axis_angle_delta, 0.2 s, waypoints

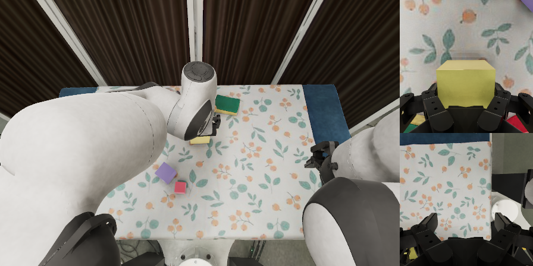R 326 -245 306, -1 -1 -100, -100 -2 1, 85. L 554 11 60, 0 1 -100, -10 100 1, 67. Camera 242 -17 773, 39 3 -92, 5 -100 -2

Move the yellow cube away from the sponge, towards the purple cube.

left position: -1.6 1.5 -0.4; rotation: -0.42 0.00 -0.91 2.2; gripper: 2.7
